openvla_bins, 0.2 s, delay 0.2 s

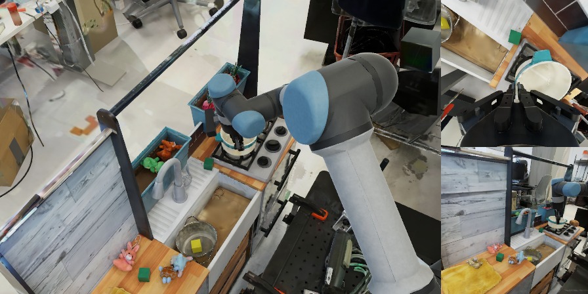R 64 -5 1390, 22 57 79, -9 -80 60, 5. Camera 1269, 0 -65 -76

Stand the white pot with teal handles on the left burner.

128 128 128 128 128 128 0
